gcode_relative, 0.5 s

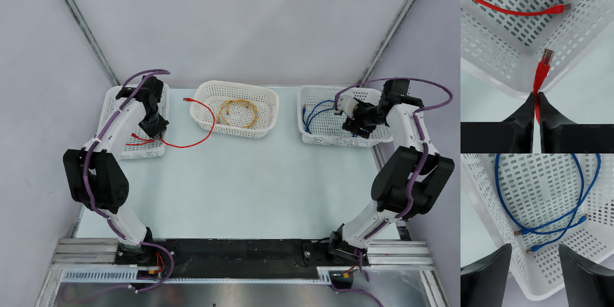R 416 -417 150, 51 23 -83, 84 -33 43, 57. L 374 290 143, 30 27 -92, 72 -69 3, 4. Camera -123 15 854, 51 2 -86, 1 -100 -2

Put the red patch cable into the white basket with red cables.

T1 G91 G1 X-19.3 Y9.3 Z-10.3 A-4.6 B3.2 C6.8 S58.0
T2 G91 G1 X26.3 Y54.6 Z1.4 A0.1 B0.0 C16.3 S0.0
